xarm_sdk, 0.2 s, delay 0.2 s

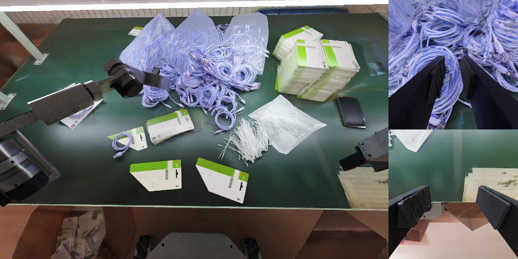R 339 -443 136, -2 1 -100, 0 -100 -1, 72. L 724 154 59, 61 -20 -76, -31 -95 0, 24. Camera 194 -9 552, 52 3 -86, 2 -100 -2
right.set_servo_cartesian([338.5, -442.6, 136.2, -179.3, 1.0, -0.3])
right.set_gripper_position(850)
left.set_servo_cartesian([724.1, 154.2, 59.5, 179.8, -40.2, -17.8])
left.set_gripper_position(284)

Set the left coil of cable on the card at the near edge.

left.set_servo_cartesian([724.3, 154.0, 59.9, 179.8, -40.2, -17.8])
left.set_gripper_position(0)
